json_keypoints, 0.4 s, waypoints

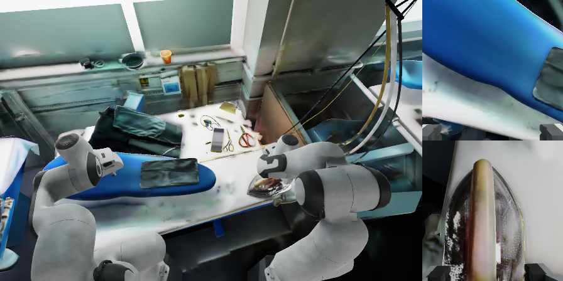R 443 -287 131, 0 1 -100, 88 47 1, 61. L 288 473 337, 3 1 -100, 52 -86 0, 78. Camera -116 25 1210, 57 1 -82, 2 -100 0
{"right": {"points": [442.6, -287.8, 251.3, 407.6, -306.0, 131.0, 478.7, -267.9, 131.6]}, "left": {"points": [284.5, 471.4, 456.6, 313.1, 431.0, 336.8, 262.5, 514.9, 336.5]}}

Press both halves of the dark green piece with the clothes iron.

{"right": {"points": [440.8, -287.1, 291.9, 398.0, -310.6, 171.9, 484.1, -264.2, 172.0]}, "left": {"points": [284.3, 472.4, 456.4, 313.0, 432.1, 336.6, 262.0, 515.9, 336.3]}}
